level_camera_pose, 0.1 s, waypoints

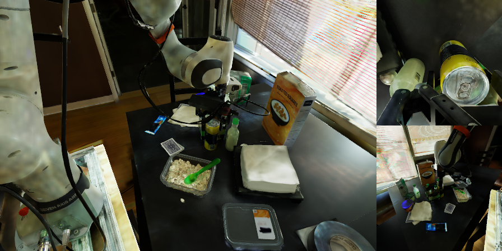R 92 499 576, 0 100 0, -89 0 45, 75. Camera 629, -1 65 76, 100 1 0
R523625394500600500411500545075

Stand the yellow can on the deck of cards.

R523626395500600500411500545018
